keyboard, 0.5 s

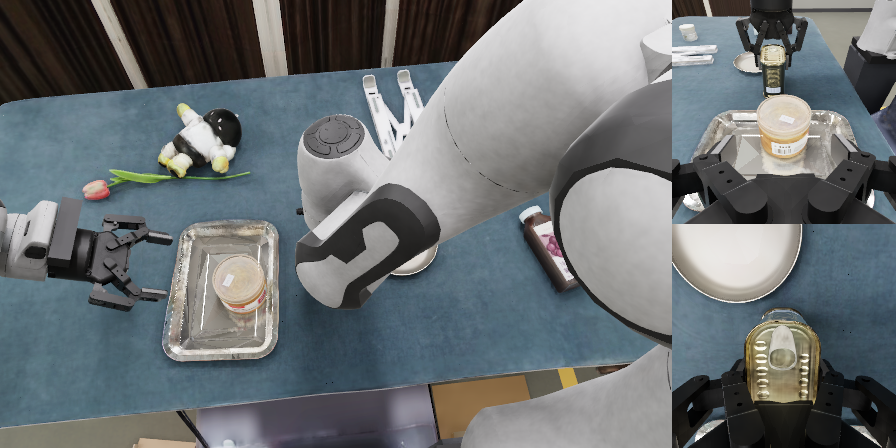R -5 755 355, 0 100 1, 10 1 -100, 51. L -271 700 317, 87 49 6, 7 0 -100, 85. Camera 824, -1 87 49, 100 1 0

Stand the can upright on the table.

R> d1 r5 x41
